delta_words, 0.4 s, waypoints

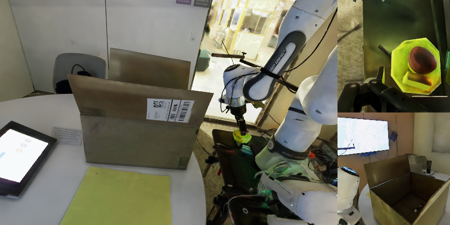R 454 463 682, 45 89 -6, -15 1 -99, 86. Camera 628, 8 52 85, 99 -15 0

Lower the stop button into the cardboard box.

R right 16 down 40 near 7 tipnear 1 ccw 1 tipleft 1 close 1
